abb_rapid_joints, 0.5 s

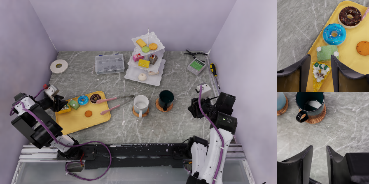R joints -23 36 48 -61 -38 -35, 180 -286 196, 72 36 -59, 45 -89 0, 27. L joints 49 85 49 -50 66 88, 269 395 110, 71 -58 -40, -65 -76 -5, 37. Camera -183 4 944, 52 -3 -86, -1 -100 2
T_ROB_R: MoveAbsJ [-23.3,36.4,48.2,-60.8,-37.7,-34.8], vmax, fine, tool0;
T_ROB_R: g_MoveTo 27.2;
T_ROB_L: MoveAbsJ [48.7,85.2,49.4,-49.5,65.7,87.8], vmax, fine, tool0;
T_ROB_L: g_MoveTo 37.0;

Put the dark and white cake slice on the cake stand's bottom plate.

T_ROB_R: g_MoveTo 27.9;
T_ROB_L: MoveAbsJ [56.8,91.6,49.1,-57.8,68.9,100.1], vmax, fine, tool0;
T_ROB_L: g_MoveTo 37.7;
